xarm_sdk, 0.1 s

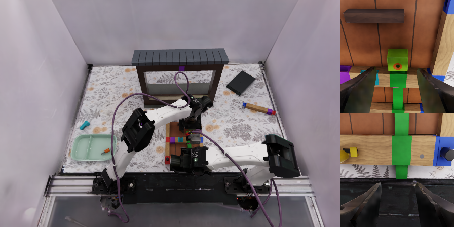R 78 -48 67, 49 2 -87, -1 -100 -3, 45. L 261 -51 52, 23 2 -97, 0 -100 -2, 54. Camera -179 23 949, 51 2 -86, 0 -100 -2
right.set_servo_cartesian([78.3, -48.1, 67.2, -178.1, -29.0, -1.3])
right.set_gripper_position(409)
left.set_servo_cartesian([261.2, -50.8, 52.1, -178.9, -13.4, 0.0])
left.set_gripper_position(494)

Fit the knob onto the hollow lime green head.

right.set_servo_cartesian([76.7, -51.9, 63.4, -179.6, -29.0, 0.1])
right.set_gripper_position(418)
left.set_servo_cartesian([259.9, -53.4, 67.7, -179.8, -13.8, 0.0])
left.set_gripper_position(493)
